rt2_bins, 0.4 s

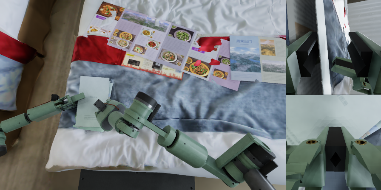R 446 146 27, 32 46 -82, 81 -58 -1, 0. L 479 234 36, 49 -85 -19, -4 -24 97, 34. Camera 302 -70 734, 27 7 -96, 7 -100 -6

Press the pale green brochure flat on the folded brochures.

0 128 128 125 128 128 128 255 128 128 128 128 128 128 139
